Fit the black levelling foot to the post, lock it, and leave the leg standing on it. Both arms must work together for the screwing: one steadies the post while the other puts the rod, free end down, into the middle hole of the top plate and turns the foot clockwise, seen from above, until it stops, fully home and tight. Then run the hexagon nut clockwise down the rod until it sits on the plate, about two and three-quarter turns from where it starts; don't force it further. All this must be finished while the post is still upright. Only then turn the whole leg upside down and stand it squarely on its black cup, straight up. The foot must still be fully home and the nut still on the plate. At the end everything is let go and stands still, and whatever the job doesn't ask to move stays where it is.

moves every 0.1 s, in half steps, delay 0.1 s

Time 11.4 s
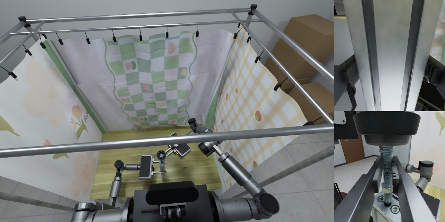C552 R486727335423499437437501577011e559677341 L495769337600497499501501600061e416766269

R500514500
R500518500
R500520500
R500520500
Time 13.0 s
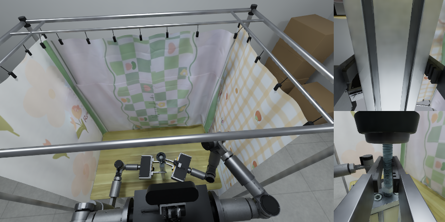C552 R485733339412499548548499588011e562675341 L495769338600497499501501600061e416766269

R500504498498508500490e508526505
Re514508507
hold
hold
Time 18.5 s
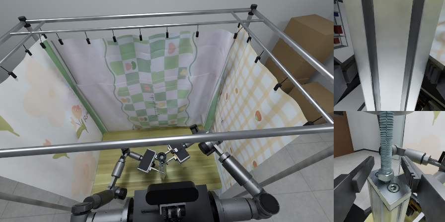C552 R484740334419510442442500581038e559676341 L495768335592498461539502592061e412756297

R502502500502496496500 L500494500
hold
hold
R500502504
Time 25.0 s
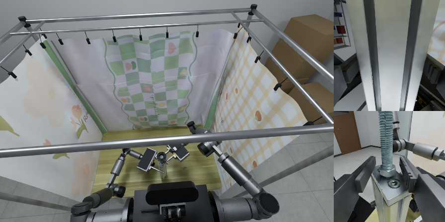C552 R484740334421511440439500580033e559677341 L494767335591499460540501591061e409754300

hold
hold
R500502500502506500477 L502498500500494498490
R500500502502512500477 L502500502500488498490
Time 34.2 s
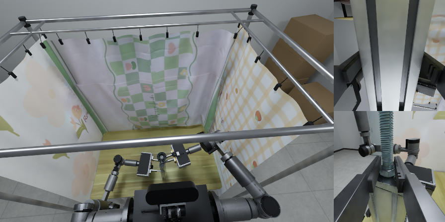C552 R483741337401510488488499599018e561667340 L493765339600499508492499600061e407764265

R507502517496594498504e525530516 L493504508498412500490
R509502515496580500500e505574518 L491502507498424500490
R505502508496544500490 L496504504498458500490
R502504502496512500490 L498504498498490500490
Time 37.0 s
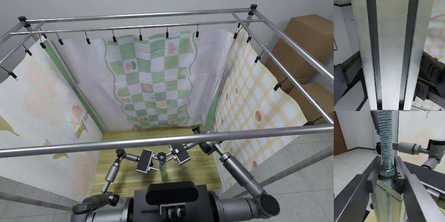C552 R484741336405511469469500595018e561669340 L493765338599499490510499599061e403761277

R503502518498606498494 L497504508498402500490
R507500515496594498504e525532518 L493504508498412500490
R507502513496580500490e505574518 L494502506498424500490
R505502510496544500490 L496502504498458500490
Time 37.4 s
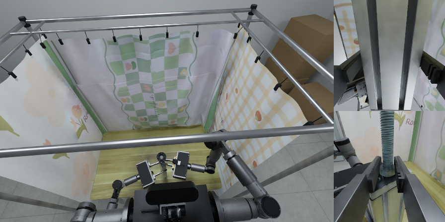C552 R484741339408511537537499593018e565667341 L492765340585498552448499585061e414765235

R504506502496512500504 L498504500498490500490
hold
hold
hold
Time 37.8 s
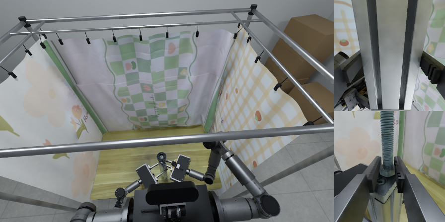C552 R484741339410512541541500591018e564673342 L492765340583499556444501583061e421762226

hold
R500498500506492502517 L500500498500506500490
R498496498512484505517 L500500498500514500490
R497492492527452514510 L500498496500544500490
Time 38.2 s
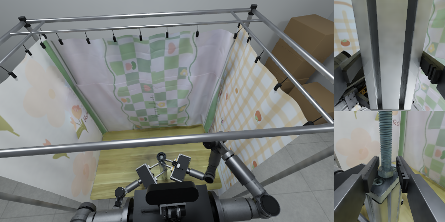C552 R484740339407508537537497593034e565673342 L492766339586499552448500586061e416763235

R497488486538422525500 L503496490500572500490
R503498484521402512500 L498492494504590500490
R503506480500392494500 L494492494504600498490
R503510486492406473500 L492482499502588498490
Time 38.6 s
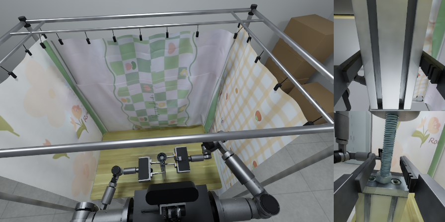C552 R484739337404497471471486595034e564675343 L493767336600498491509501600061e401763271

R507520482489422455500 L492482501502574500490
R503510490496458472500 L498486500502540500490
R500504494502490494500 L502484504502510498490
hold
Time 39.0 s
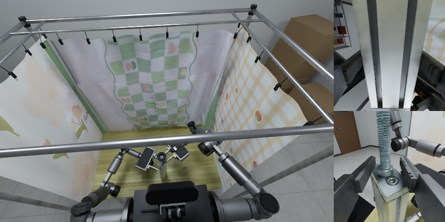C552 R485741334421511440440500580034e559677341 L492765336591498460540501591061e402752302

hold
hold
hold
R500502502500506500477 L500500500500494500490
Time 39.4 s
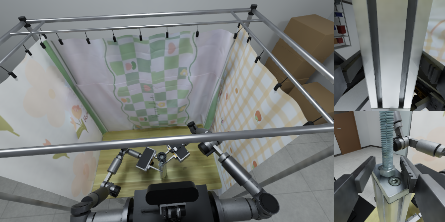C552 R485741334421511440440500580034e559675341 L492765336591498459541501591061e401754299

R498502504500512500477 L500500502500488500490
R497500508500546500486 L500500504498456500490
R497500512500578500493 L501500508498426500490
R499502518498598498493 L498504506496408500490
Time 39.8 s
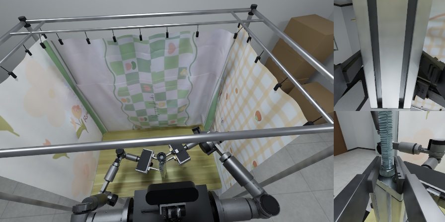C552 R484741335406511469468499595018e561670340 L492765337599499489511500599061e401760278

R503502518498608498493 L497504508500400500490
R507502513496594498490 L494506506498412500490
R507504511494580498504 L494504504498424500490
R505504508496544500500 L496502504498458500490
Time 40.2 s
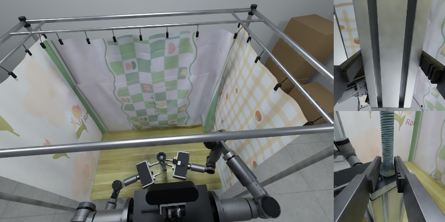C552 R484741339405511530530499595018e564667341 L492764339589499546454499589061e409765237

R504504502496512500500e508520507 L498504498498490500490
R500500500500500500490e512504505
R502500502500500500504
hold
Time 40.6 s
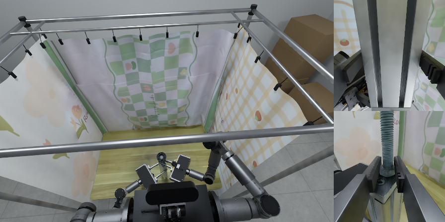C552 R484741339409512541541500591018e564673342 L492765339583499556444500583061e417762226

hold
R500498500506492502517 L500500500500506500490
R498496498512484505517 L500500500500514500490
R497492492527452514510 L502498496500544500490
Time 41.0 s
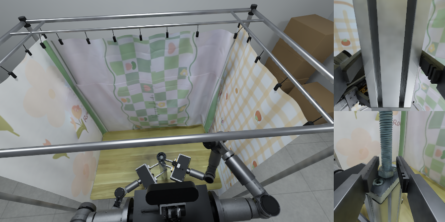C552 R484740339407508537536497593034e565673342 L491765339586499552448500586061e412763235

R495488488538422525500 L503498492500572500490
R501498484521404514500 L496492496504590500490
R504506478500394494500 L494492496504598498490
R505512484494406471500 L492484499504588498490
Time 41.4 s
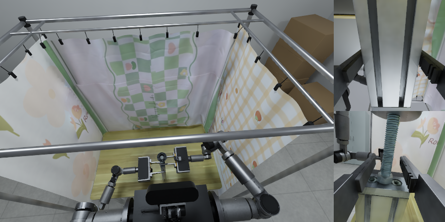C552 R484739337404496471472487595034e564675343 L492766337600498491509502600061e398763272

R505518484491420455500 L494482500502574498490
R501510492496458472500 L498488502500540500490
R500506494500490494500 L500488504500510500490
R502504498
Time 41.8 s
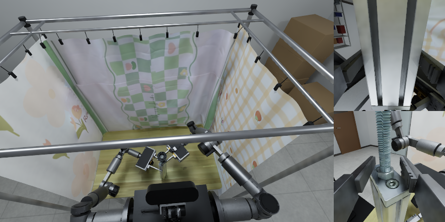C552 R484741334421512440440500580034e559677341 L492764336592498460540501592061e401752303

hold
hold
hold
R500502500502506500477
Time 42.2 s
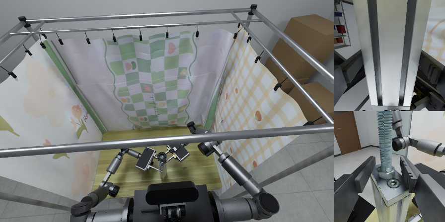C552 R484741334421511440440501580034e559676341 L492765336592498460540501592061e400752302

R500502502502512500477 L500500500500498500490
R497502508500546500486 L502500500500490500490
R497502512500578500493 L502500500500484500490
R499500518498598498493 L500502500500480500490
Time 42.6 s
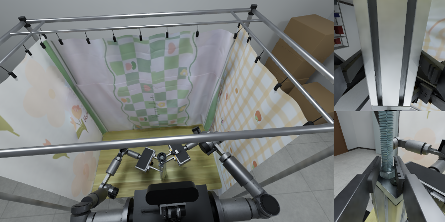C552 R483741335406510468468499595018e561670340 L492765336594499465535501594061e399755297

R501502520498608498494 L500500502500478500490
R505502516496596498504 L500502500498480500490
R509502515496580498500e503574516 L500504500498482500490
R506504506498542500500 L500502500500490500490
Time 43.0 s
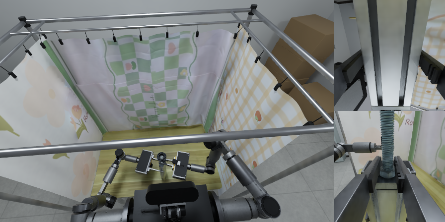C552 R483741339408511537537499593018e564668341 L492764337598498479521501598061e396759288

R502504500496512500500
hold
hold
hold
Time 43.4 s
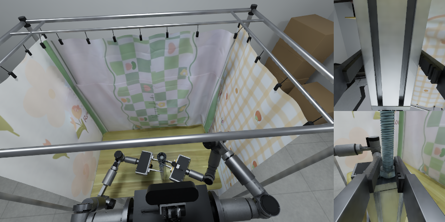C552 R484741339410511542542501591018e564674342 L492765336598498480520501598061e396760285

hold
R502498500500500500528
R504496498500500500528
R515490493500500500519 L496500500
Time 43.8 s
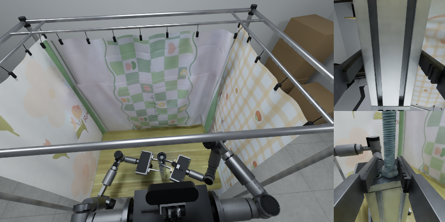C552 R484741338410512541542501591039e565673342 L492765337598498480520501598061e395760285

R525484490500500500506 L494498502
R531482488e525498510 L488494505500496500490
R535482487e529500510 L481490507500494500490
R533484486 L473490510506492498490
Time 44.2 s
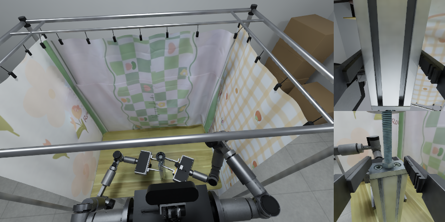C552 R490738336410512541542501591045e568672343 L489763337598498482518500598061e394760284

R529486486 L467490514512490499490
R519492493 L463494513528490496490
R510496497 L461496515544488495490
R504498498 L461498517559488494490
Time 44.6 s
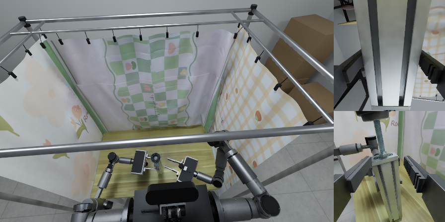C552 R494736334410512541542501591045e570672344 L482762341599498490510479597061e392761280

L461500515569488495490
L461500515581488496490
L461502515588488499490
L463502515594488501490
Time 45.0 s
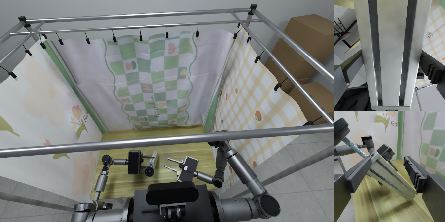C552 R495736334410512541542501591045e570672344 L473762344600499498501427568061e392762275

L467502514600490501490
L473506510604492504490
L477512508606492504490
L486518505606494506490
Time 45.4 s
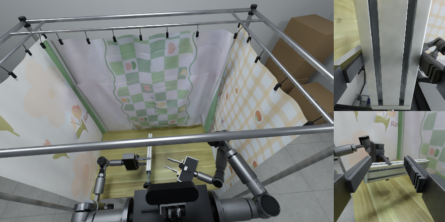C552 R495736334410512541542501591045e570672344 L467763346600500504500400496061e394763273

L494522504604496508490
L498526502600498507490
L500530500598500507490
L500530500590500507490
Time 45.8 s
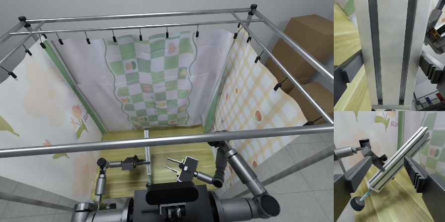C552 R495736334410512541542501591045e570672344 L466769347600502507506432427061e398764273

L500528500582500504490e523502508
L502524500572500503490e522502506
L502520500564498505490
L500516500550498504490
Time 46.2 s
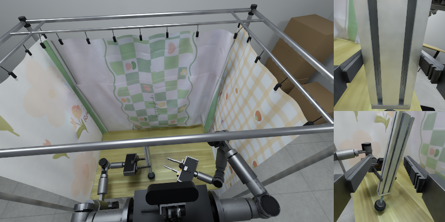C552 R495736334410512541542501591045e570672344 L466775347600501508508483402061e401764274

L500512498538500503490
L500510500518500501490
L500510500
L500512500
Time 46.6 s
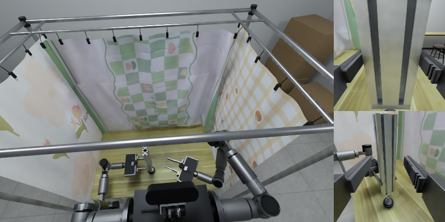C552 R495736334410512541542501591045e570672344 L466777347600501508508499400061e402764274

L500512500
L500510500
L500508500
L500504500
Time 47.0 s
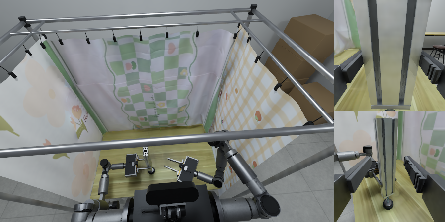C552 R495736334410512541542501591045e570672344 L466779347600501508508499400061e402764275

hold
hold
hold
L500500500500500500528
L500500498500500500528
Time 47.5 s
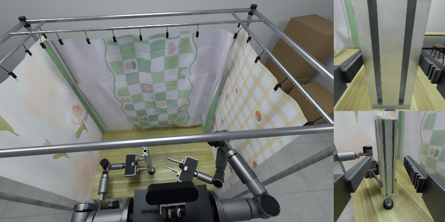C552 R495736334410512541542501591045e570672344 L466779347600501508508499400065e402764275

L498496500500500500523
L494498500500500502510
L480498499
L468500496
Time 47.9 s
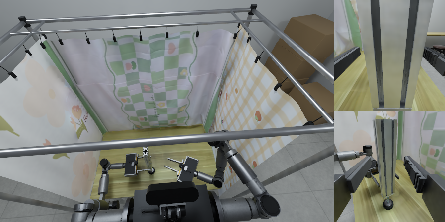C552 R495736334410512541542501591045e570672344 L465777347600501508508500400087e400764275

L452502494
L440502496
L442502496
L450502496
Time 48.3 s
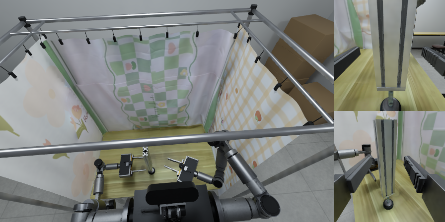C552 R495736334410512541542501591045e570672344 L454777346600501508508500400087e395763275

L472502498
L492502499
hold
hold
